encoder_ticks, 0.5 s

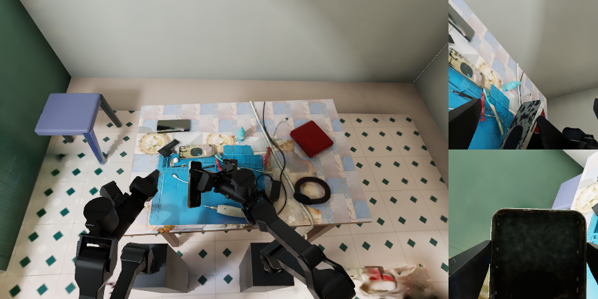R joints 35 58 26 22 -23 54, 244 28 227, 53 83 -15, 38 -39 -84, 67. L joints -8 20 47 -43 14 -61, 182 152 305, 89 -36 -28, 7 -49 87, 86. Camera -113 -45 979, 50 -1 -86, -1 -100 1
2442,2706,2344,2300,1788,2665,67,1958,2276,2577,1558,2207,1359,86

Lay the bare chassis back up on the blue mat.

2427,2818,2217,2846,1772,3156,57,1760,2218,2476,1650,2217,1231,86
